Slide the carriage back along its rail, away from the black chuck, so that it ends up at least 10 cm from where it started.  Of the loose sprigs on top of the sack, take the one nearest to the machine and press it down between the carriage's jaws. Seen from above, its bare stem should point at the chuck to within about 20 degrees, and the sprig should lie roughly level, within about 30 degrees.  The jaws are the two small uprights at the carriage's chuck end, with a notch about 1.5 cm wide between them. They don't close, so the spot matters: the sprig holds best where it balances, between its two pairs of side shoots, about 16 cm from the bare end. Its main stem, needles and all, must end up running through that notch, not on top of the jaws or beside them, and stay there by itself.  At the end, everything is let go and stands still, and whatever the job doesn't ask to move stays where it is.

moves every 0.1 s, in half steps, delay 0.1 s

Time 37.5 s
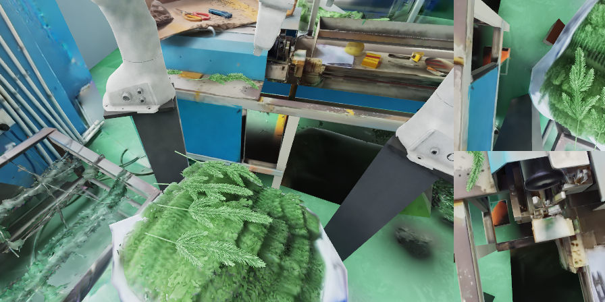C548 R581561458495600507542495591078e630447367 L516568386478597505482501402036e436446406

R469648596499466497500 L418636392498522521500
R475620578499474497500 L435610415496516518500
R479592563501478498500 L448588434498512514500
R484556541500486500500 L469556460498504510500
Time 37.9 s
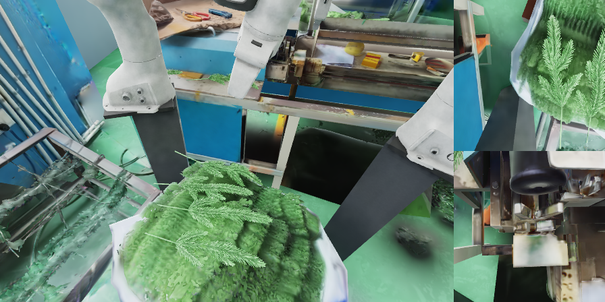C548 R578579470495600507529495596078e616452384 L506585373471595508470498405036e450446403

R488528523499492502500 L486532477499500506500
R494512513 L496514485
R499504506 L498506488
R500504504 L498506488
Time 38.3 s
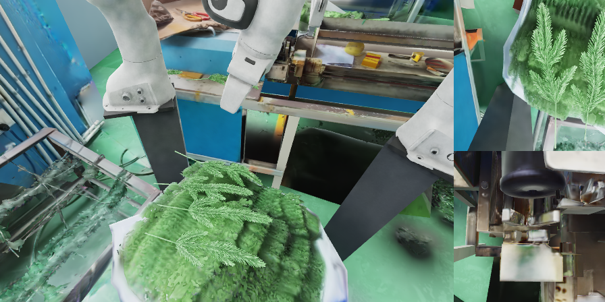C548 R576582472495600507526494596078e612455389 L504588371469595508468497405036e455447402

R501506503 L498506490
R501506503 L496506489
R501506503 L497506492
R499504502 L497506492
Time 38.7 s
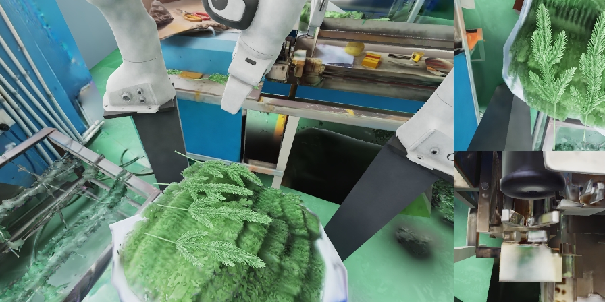C548 R577582472494600507525495597078e612455389 L504588371469595508469498405036e456447402

R499504502 L500504496
R497504501
R499504502
hold
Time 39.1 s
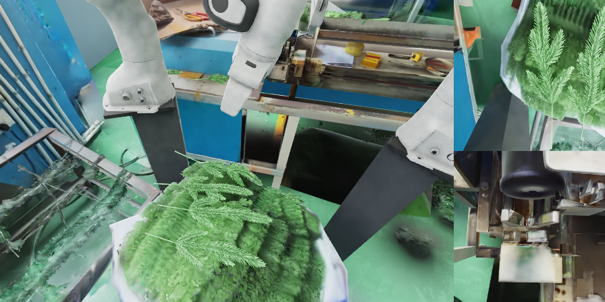C548 R577583473494600507525495597078e612455389 L504589370468594507470497405036e457447401

hold
hold
hold
hold
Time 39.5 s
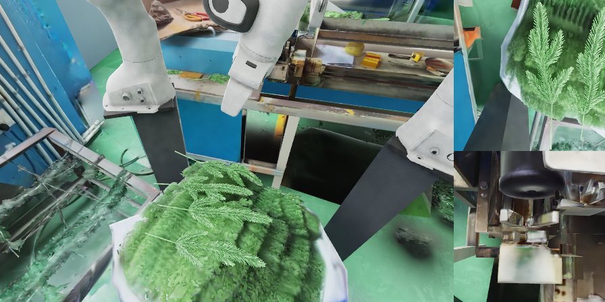C548 R577583473494600507525495597078e611455390 L504589370468594507470497405036e457447401

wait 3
R492512499504502502500 L493510501
R482526501508502506500 L487520499
R463556504518504510500 L475542493
R449586502524506515500 L461564490
R451604503523506512500 L444590482
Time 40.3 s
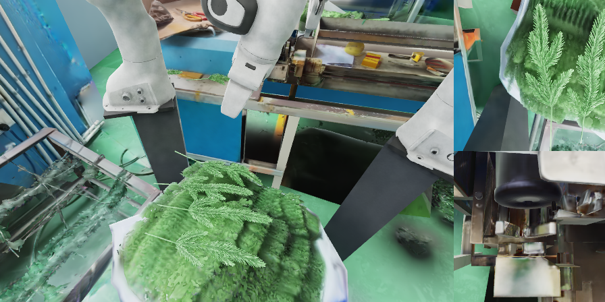C548 R572587474489599513528490596078e609458393 L503592369469595507470497405036e461448400

R457612503519504511500 L435610478
R474594510513502506500 L430622476
R484570517507502503500 L430626476
R490546524 L437616479
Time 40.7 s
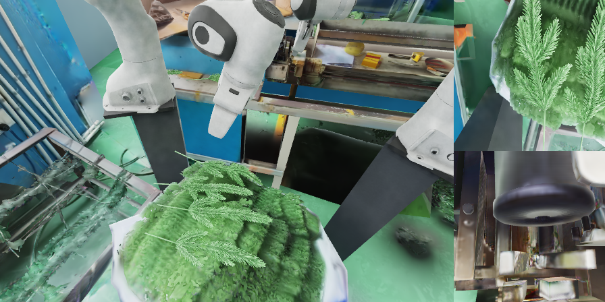C548 R567603473486597520530485594078e603466402 L494607365470595506471497404036e474454395

R490530522 L445606485
R490514518 L463582490
R492506509 L476564490
R493500506506498502495 L492538492
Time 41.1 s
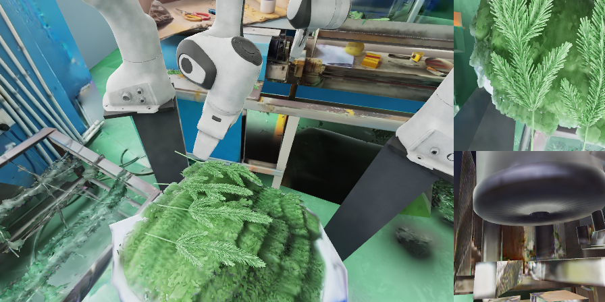C548 R566607475486597520531485594077e602470406 L485621364468594506471497404036e487464388

R494498504506498502495 L501520494
R497498503504498502495 L505510498
R499500502504500502495 L507504499
R499500502502500501495 L506504501
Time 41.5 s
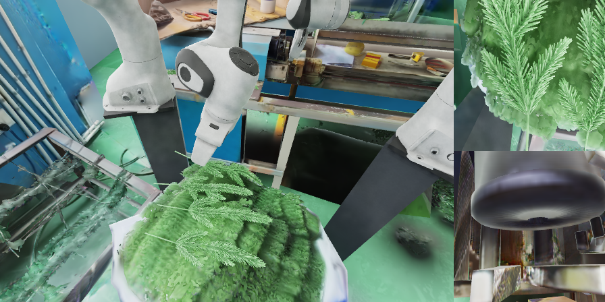C548 R566607476485597521531484594063e602470407 L485622363468594506471497404036e490466386

R500500500502500501495 L504504500
R498500499500500500495 L504502502
R498500499500500500495 L500502500
R501500498500500500495
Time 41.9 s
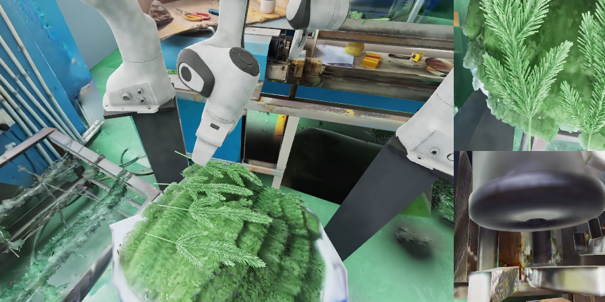C548 R566607476485596522531483594054e602470407 L486622363468595507470497405036e490466386

R500500496500500500495
R500500496500500500495
R500500496500500500495
R512500492500500500509
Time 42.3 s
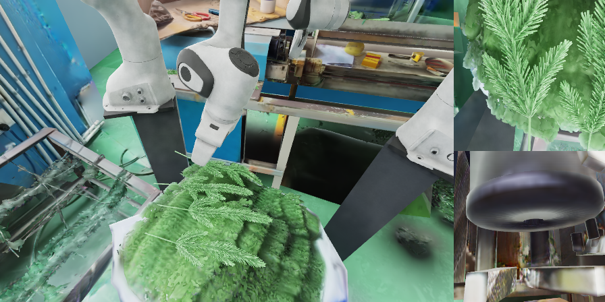C548 R566607476485596522531483594054e602470407 L486622363468595507470497405036e490466386

R524500489
R549498482
R574498475
R609496465
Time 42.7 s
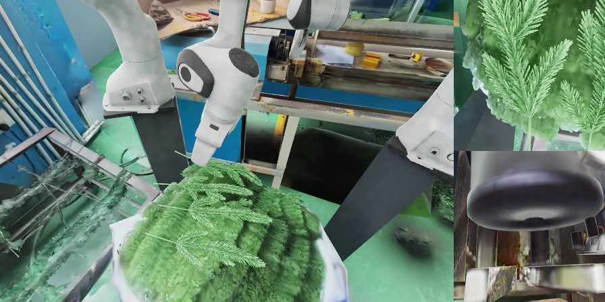C548 R568607476483596523530483594054e607470409 L486622363468595507470497405036e490467386

R639496456
R661494450
R672494446498500495500
R667494446498500495500
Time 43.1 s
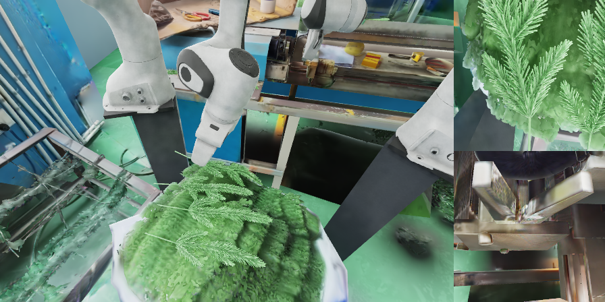C548 R583606472483596523530483594054e616467410 L486622363468595507470497405036e490467386

R659494449
R636494454
R615494461
R588494468
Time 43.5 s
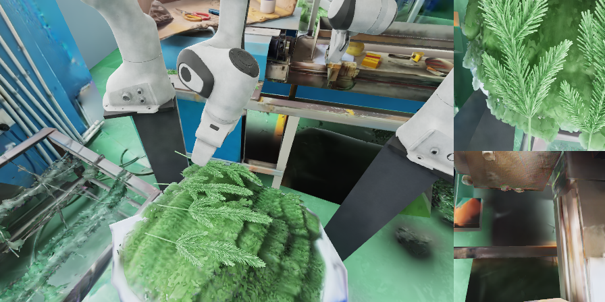C548 R601606466484596523531483594054e629465410 L486622363468595507470497405036e490467386

R568494473
R541494481
R523492486
R508492491497500497524
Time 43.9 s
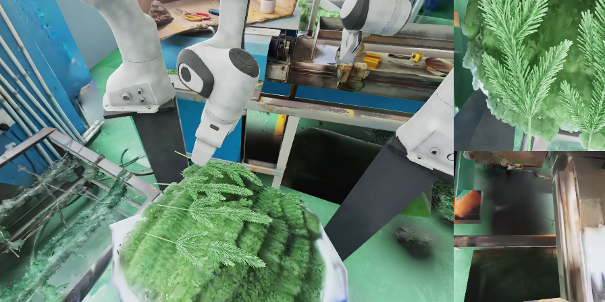C548 R607606465484596523531483594054e634464409 L486622363468595507470497405036e490467386

R499490493497500497524
R499486493497500497515
R499484493
R506470492
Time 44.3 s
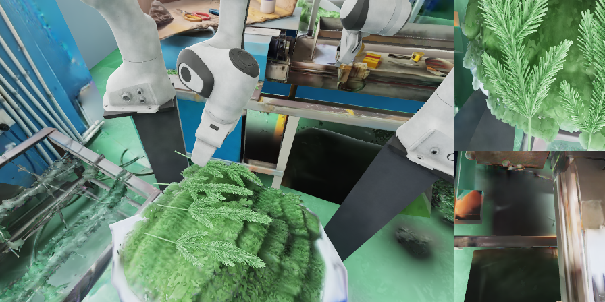C548 R606606465484596523530483594078e634463408 L486622363468595507470497405036e490467386

R512456488
R524426480
R534400471
R566374470492502499500
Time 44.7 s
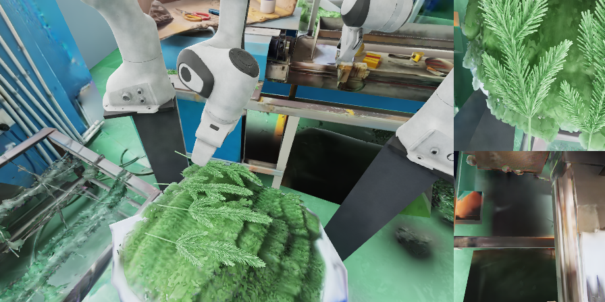C548 R606598465482596523530483594078e636458400 L486622363468595507470497405036e490467386

R596362470490500498500
R615370471486500496500e425422311
R628378473485498494500e342444316
R615398471485496494500e320462343
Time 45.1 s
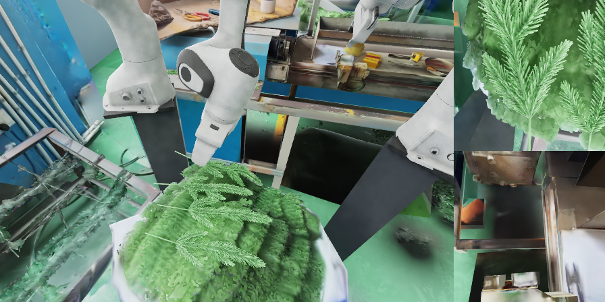C548 R615585464480596521532486594078e635451386 L486622363468595507470497405036e490467386

R592414475488494493500e315480369
R562440479491496490500e345494411
R536466483494498489500
R513484486495500491500
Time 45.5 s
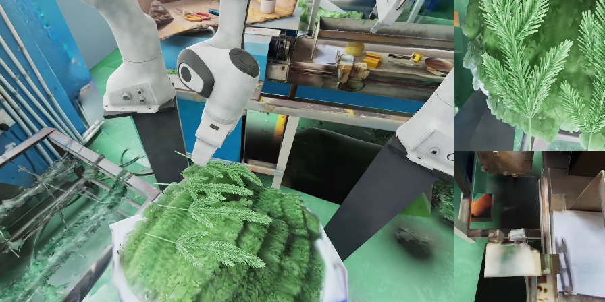C548 R626574463481597517529489595078e621447372 L486622363468595507470497405036e490467386

R506496487495500496500
R506500487
R507500488
R509500489
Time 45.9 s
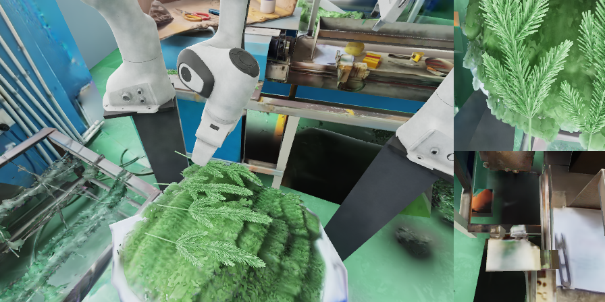C548 R625574462481597516528489595078e617448370 L486622363468595507470497405036e490467386

R510498491
R509496495
R508496497
R503496499
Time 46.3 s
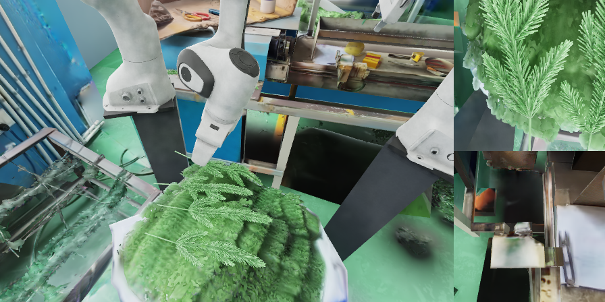C548 R626574461482597515529490595078e616448370 L486622363468595507470497405036e490467386

hold
hold
hold
R496502500
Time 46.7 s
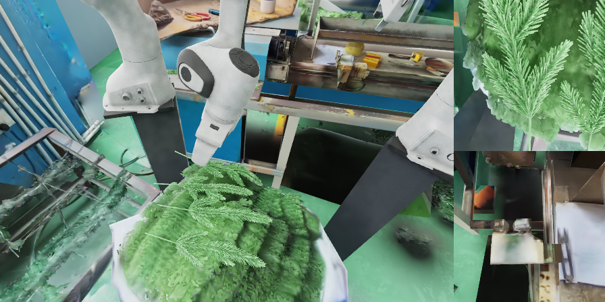C548 R627574461483597515529490595078e615448369 L486622363468595507470497405036e490467386

R496502500
R496502500
R496502500
R496502500
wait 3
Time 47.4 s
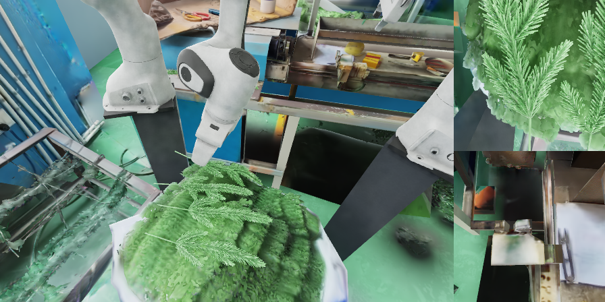C548 R626574461483597515529490595078e615448369 L486622363468594507470497405036e491467385

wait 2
L493512501
L485522504
L471546507
L456568511
L451582513
L452588516
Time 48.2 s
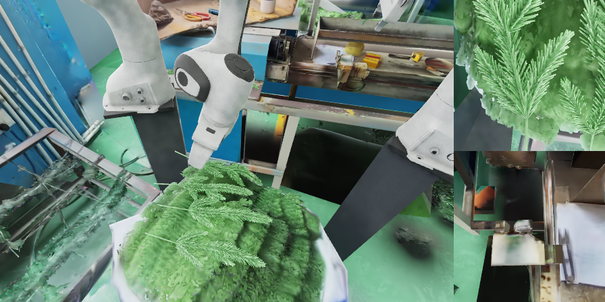C548 R626574461483597515529490595078e615448369 L481628363468595506470496405036e495473382

L466576513
L483562508
L497550503
L504540502
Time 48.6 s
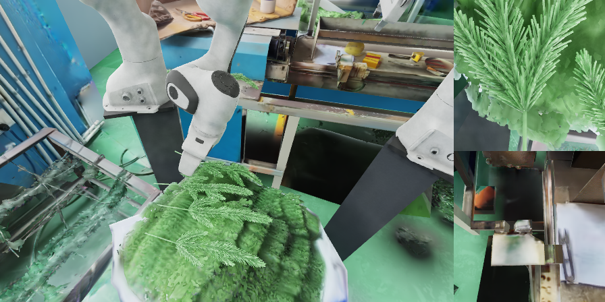C548 R626574461483597515529490595078e615448369 L475638365467594506470496405036e501483376

L506528502
L507520503
L507512503502500496465
L509508504502500496465
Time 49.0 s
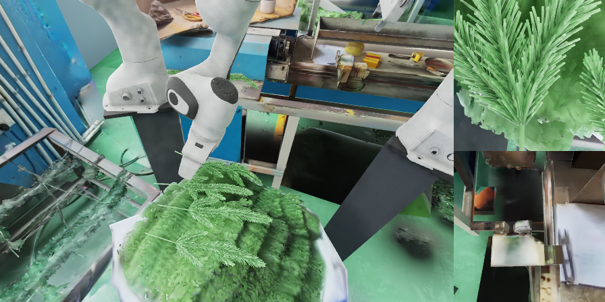C548 R626574461483597515529490595078e615448369 L475640365466594506470495405015e502486375

L509508504502500496480
L509508504502500496492
L507506503502500496492
L504506502503500497492
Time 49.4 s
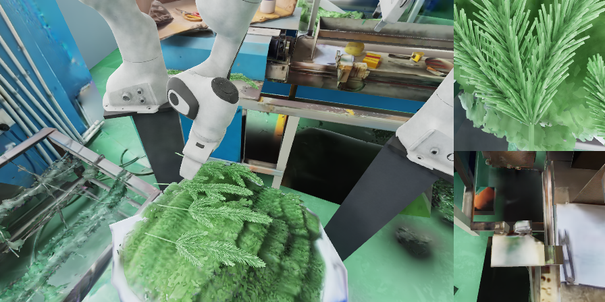C548 R626574461483597515529490595078e616448369 L476640365468594506470496405008e502487375

L500504500
hold
hold
hold
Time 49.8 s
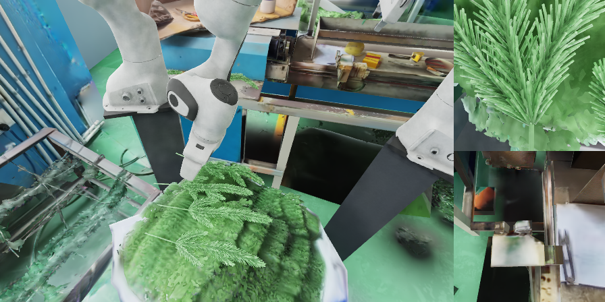C548 R626574461483597515529490595078e616448369 L476641365469595508470498405008e501487373

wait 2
L505484504
L509468508
L521434518
L534400528
L555360554
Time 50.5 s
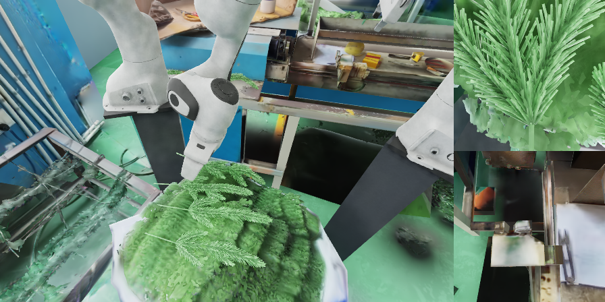C548 R626574461483597515529490595078e616448369 L478639366469595507471498404008e499482377

L573330578498504499493
L594330611500506496493
L607342636501508494493
L609364650502510490493
